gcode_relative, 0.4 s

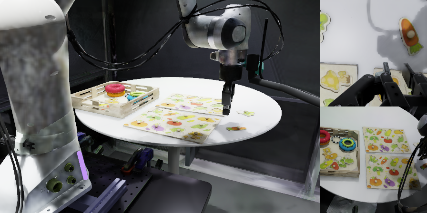R 537 -278 53, -2 0 -100, -100 -4 2, 26. Camera -346 -408 371, 86 38 -33, 40 -92 0

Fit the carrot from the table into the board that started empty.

G91 G1 X-12.6 Y-23.2 Z0.9 A-0.1 B-0.4 C-2.1 S25.9
